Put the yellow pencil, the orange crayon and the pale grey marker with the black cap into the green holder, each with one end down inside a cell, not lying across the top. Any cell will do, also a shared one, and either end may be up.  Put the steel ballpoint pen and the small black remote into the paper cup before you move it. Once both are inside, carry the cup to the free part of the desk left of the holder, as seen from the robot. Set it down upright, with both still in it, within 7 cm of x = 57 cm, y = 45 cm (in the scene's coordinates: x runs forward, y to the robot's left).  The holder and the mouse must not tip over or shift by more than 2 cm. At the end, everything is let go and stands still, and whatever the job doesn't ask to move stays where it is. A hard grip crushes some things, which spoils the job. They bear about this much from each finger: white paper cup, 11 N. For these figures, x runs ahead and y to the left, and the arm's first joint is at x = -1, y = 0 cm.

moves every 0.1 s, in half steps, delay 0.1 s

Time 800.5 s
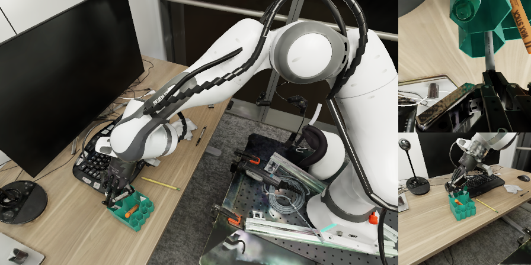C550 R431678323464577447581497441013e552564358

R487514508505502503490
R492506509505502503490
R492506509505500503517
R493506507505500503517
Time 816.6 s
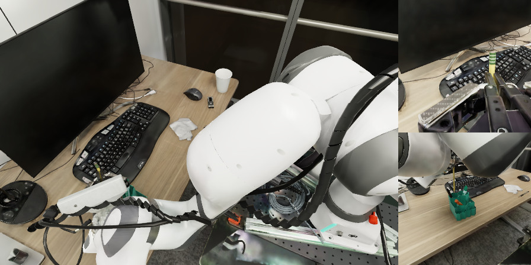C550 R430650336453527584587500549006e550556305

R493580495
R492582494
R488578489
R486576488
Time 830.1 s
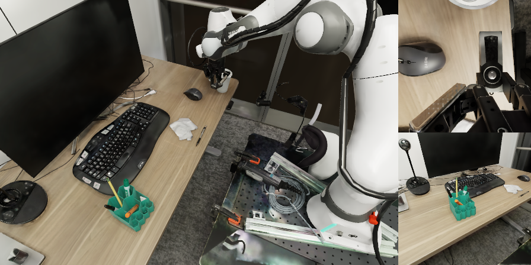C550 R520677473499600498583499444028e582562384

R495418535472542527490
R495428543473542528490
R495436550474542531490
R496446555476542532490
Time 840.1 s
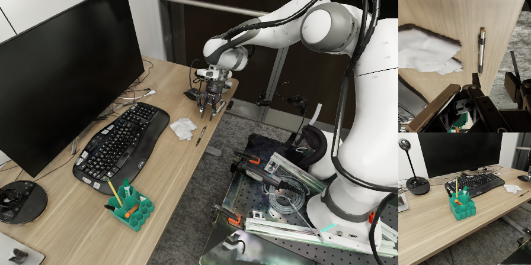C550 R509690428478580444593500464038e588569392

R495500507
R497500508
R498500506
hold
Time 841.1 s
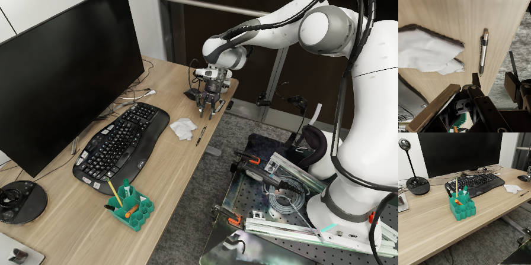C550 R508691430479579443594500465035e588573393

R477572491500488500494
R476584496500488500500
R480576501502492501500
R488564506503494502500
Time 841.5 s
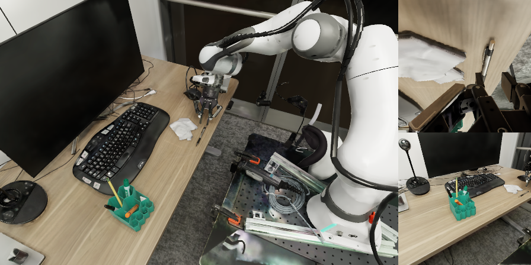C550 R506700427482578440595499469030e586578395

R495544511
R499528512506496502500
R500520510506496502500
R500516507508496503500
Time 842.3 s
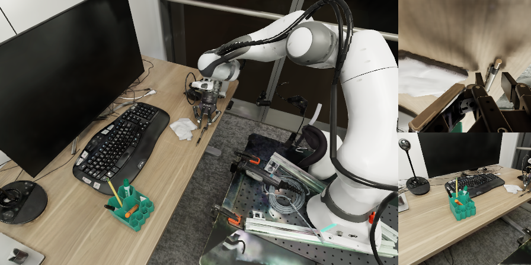C550 R506705427482578440595498470027e585583396

R498514506506496502473
R498512506506496502483
R498512506506496502491
R499514504506498502492
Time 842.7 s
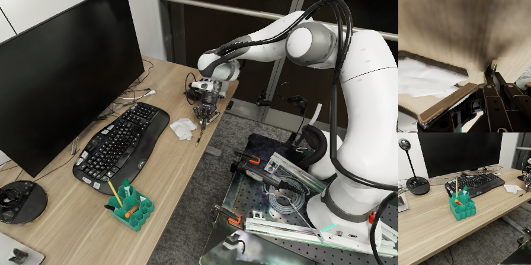C550 R506705427482578440595499470008e584583396

R501514506506498502492
R502514504504500501492
R502514504
R502514504
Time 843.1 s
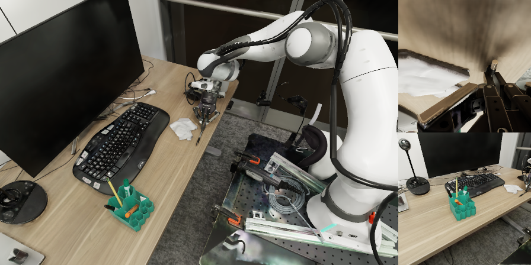C550 R506705427483578440596499471008e584583396

R502514504
R502514504
R507486515510502500492
R512460525514502497492
R525426552529504493492
R538396568541504487492
R549376580550504481492
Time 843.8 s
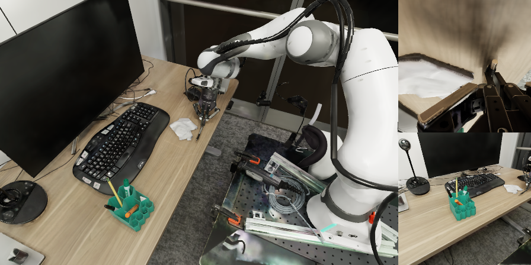C550 R506702433482583447595502470008e584579395

R557368583552506478492
R559372583553508476492
R562382582553510476492
R567392583552512475492
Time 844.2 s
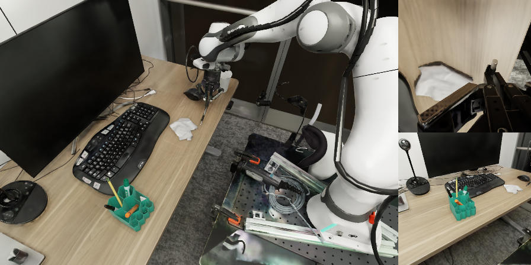C550 R512683452490596475595502469008e585564386

R565398584550512477493
R564400586550512477493
R560402588551512479493
R559404590551512479493
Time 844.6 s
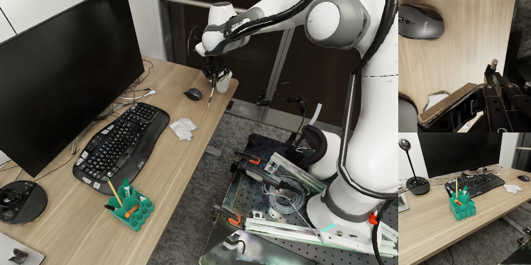C550 R520669469501600503594500467008e584555379

R558406592551512479493
R560410593551514479493
R557414596550514481493
R553428588544512482493
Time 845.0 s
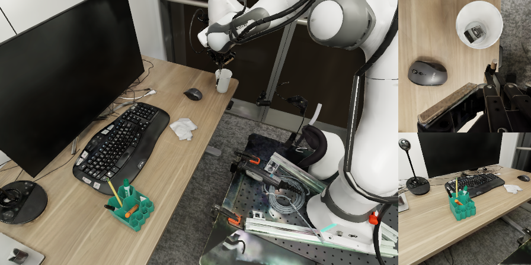C550 R528655486512595530593499464008e583551375

R546442581539512486493
R537454570532510488493
R527468555525510493493
R520490545521510495493
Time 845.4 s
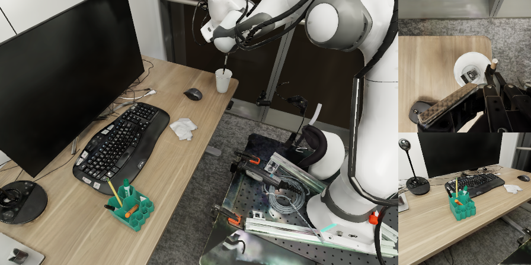C550 R535647497521587546593498462008e582551374

R514508539519508496493
R512520535518508495493
R510524531517508497493
R508522527514508497493
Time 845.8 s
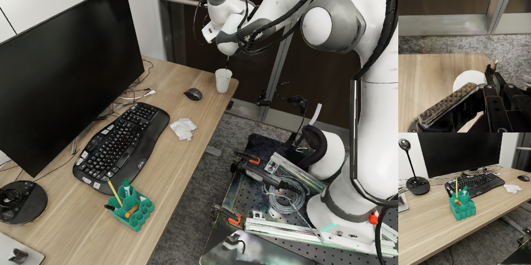C550 R537648502524581553592498461008e580552375

R506516523513508499493
R506514523512508501493
R507512522512506501493
R507512522512506501493
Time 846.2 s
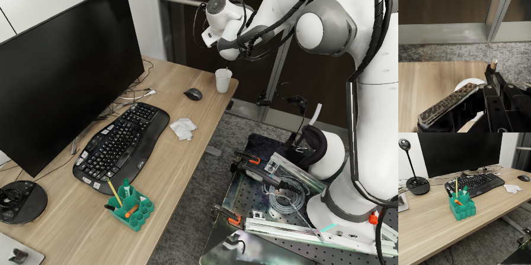C550 R538650505526578556592498460008e578554376

R507510517509506501493
R504508512506506502493
R502504508505506503493
R500502507505506503493
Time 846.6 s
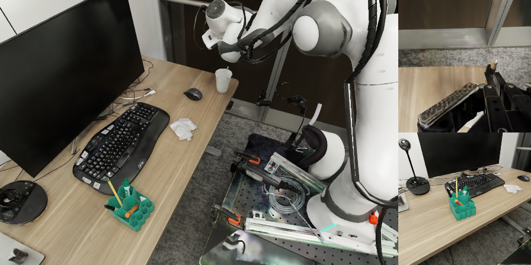C550 R538651506527577558592498460008e578555376

R501502506504506505493
R504502505502506504493
R504504505502506504493
R502504504
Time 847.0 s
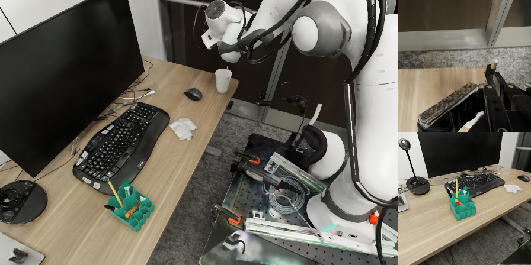C550 R538651507527576559591499459008e577556376

hold
hold
hold
hold
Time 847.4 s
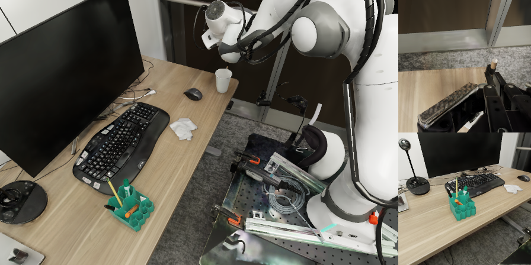C550 R538651507528576559590500457008e577557377

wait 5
R497518501
R497538505
R497558505
R498570506
R498574506
R500570507
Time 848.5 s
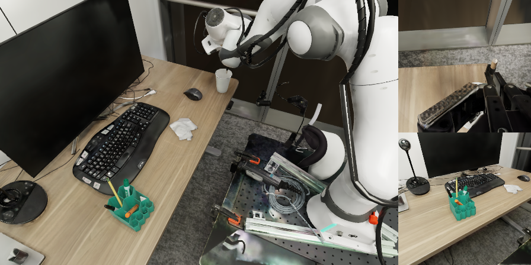C550 R538661507527577558591500458008e576560379

R500568507
R499566509
R499558509
R499552509
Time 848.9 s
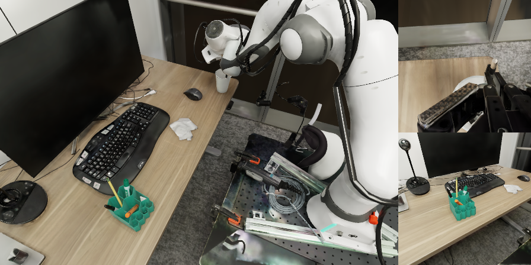C550 R538672507527577558591500458008e574565382

R499530509
R500512507
R501498503
R503492499
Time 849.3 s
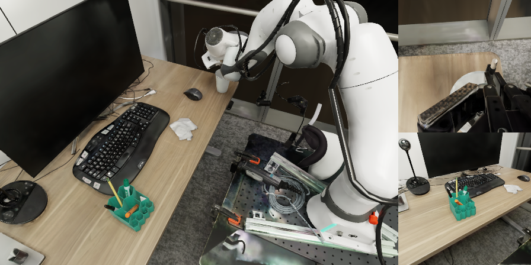C550 R538676507527577558591500458008e573568384

R502492497504500498518
R502494497502500497518
R503494495501500498517
R503494495501500498508
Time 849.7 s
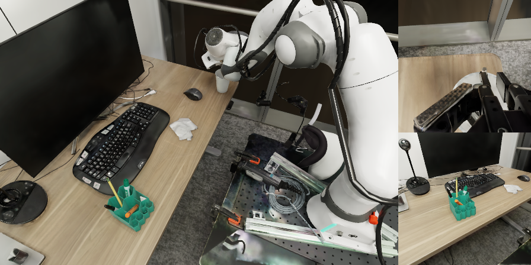C550 R538676508527577558591500458025e573568384

R503494495
R503494495
R503496495
R502498494
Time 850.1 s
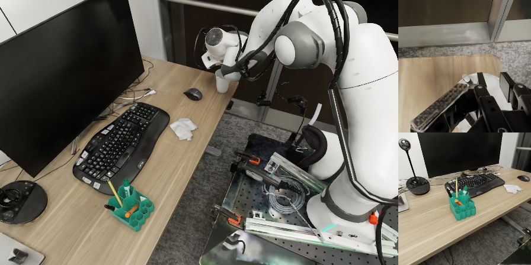C550 R538676508527576559591500458025e573568383

R503500492
R505500493
R503498495
R496474485
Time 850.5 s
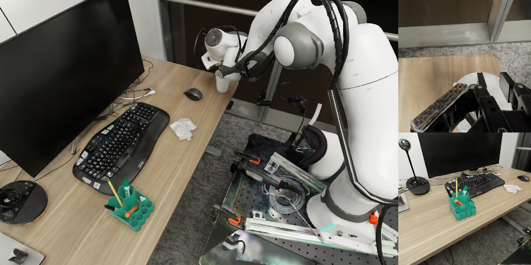C550 R538676507527576559591500458025e572567383

R488448475503502499500
R474450450511502495540
R464462429517504490540
R462482415519504487540
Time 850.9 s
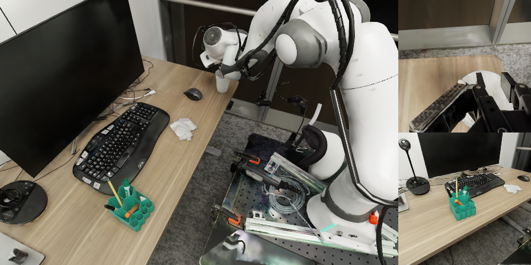C550 R534670504527573563591502459037e570564379

R461508412522506486540
R467524421523506484540
R477528435522506486533
R483524454518504488524
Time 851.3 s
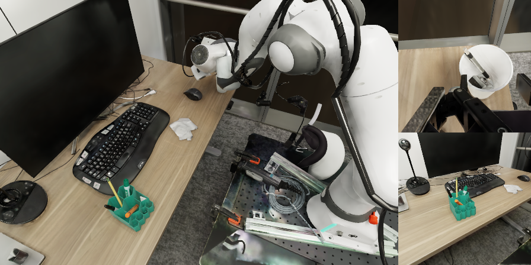C550 R527673490532564570591501458073e563562371

R492528477518504488515
R496530495517504490506
R499532504517504490500
R497532508514504490500
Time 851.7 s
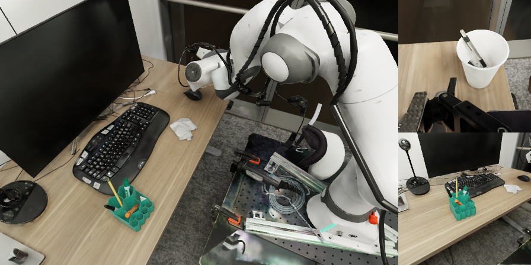C550 R526677485535558573590501457088e558563367

R495526511514502490500
R491520513513502492500
R487518515513502492500
R487516515513502492500
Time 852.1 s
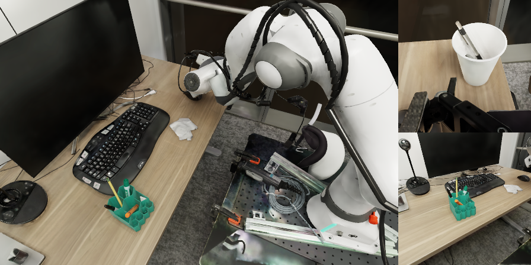C550 R526681484537555575590500456088e555566367

R486516517513500492500
R487512518512500494500
R489508516509500494500
R490502518508500496500
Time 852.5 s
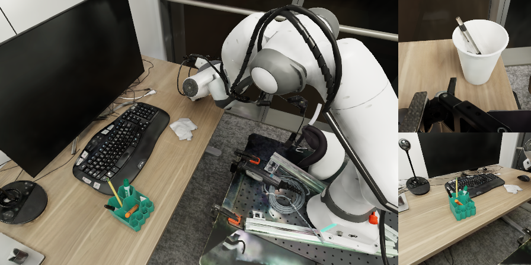C550 R526683484538552576590500456088e554568366

R490500518506500495500
R490498518506500495500
R491500516505500496500
R491502513
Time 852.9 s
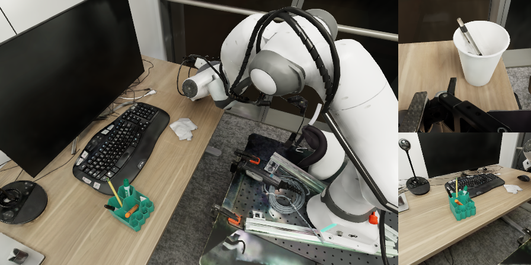C550 R525683485538551577590500456088e553569366

R494504508
R497504505
hold
hold
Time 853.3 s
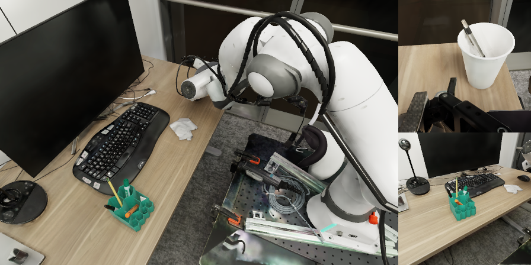C550 R524684487539549578590500456088e552571367

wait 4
R502498497
R502498497
R502498497
R504498498
R509512511
R516528526
R521542539
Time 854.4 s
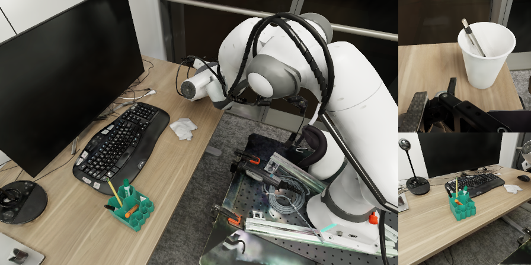C550 R525684487539549578589500455088e552573368

R520554548
R514562556
R512566560
R510560566
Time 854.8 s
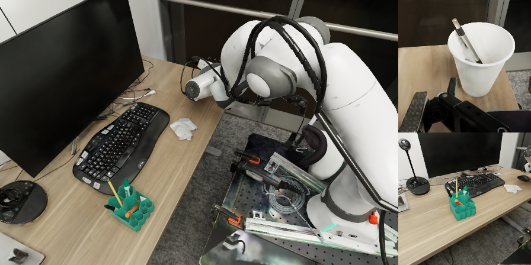C550 R531690493541549577589499454088e553577372

R511554568
R510544570
R508536569
R504528561
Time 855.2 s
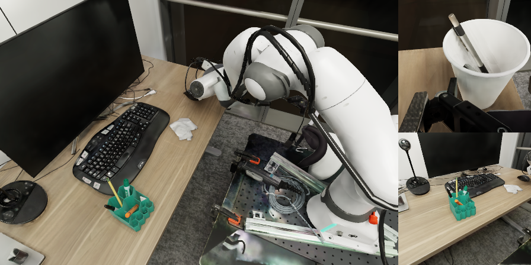C550 R535695501541549577588500453088e555584377

R501522552498494499500
R492520536498494499500
R487518522498494499500
R482518512497492498500
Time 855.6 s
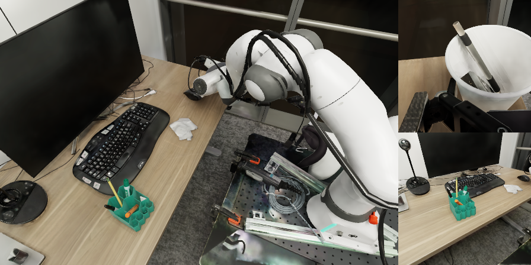C550 R538696507541549577588501453088e556587380

R483516507497492498500
R484516506497494498492
R487514505497494498492
R489512505498496499494
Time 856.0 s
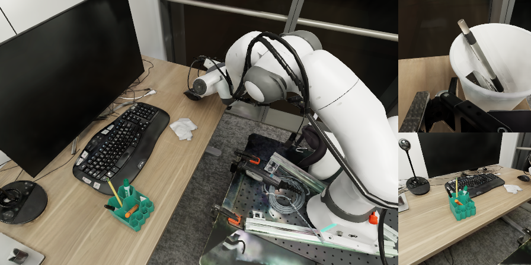C550 R536697507540549578589500454080e556589381

R495510504
R499504504
hold
hold
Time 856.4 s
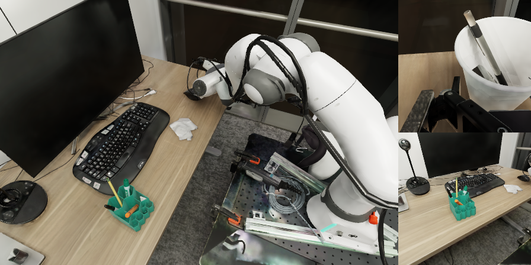C550 R535698508539549578590500455080e556590381

hold
R499498497
R501498496
R501490496
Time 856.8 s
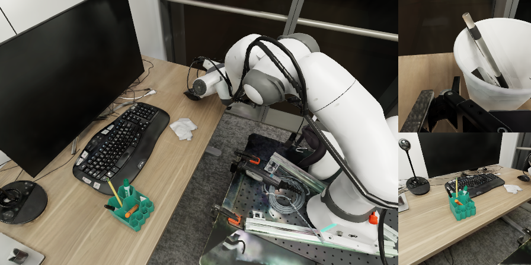C550 R535698508539549578589500455080e556590381

R504482498
R506474499
R507466497
R507460497
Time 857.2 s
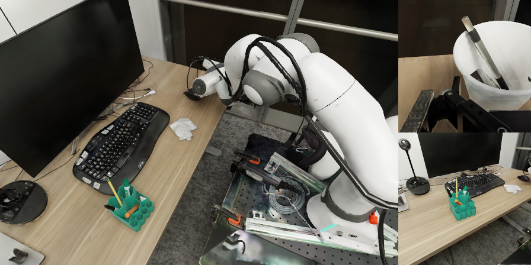C550 R535696509539548578590500455080e555590381

R508456496
R508448491
R509442487
R511436484
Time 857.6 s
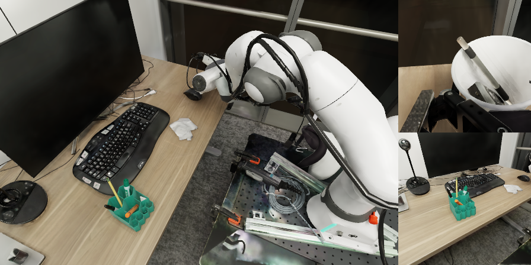C550 R535691511539548579590500456080e556587380

R511428481
R512424479
R513424478
R514444476
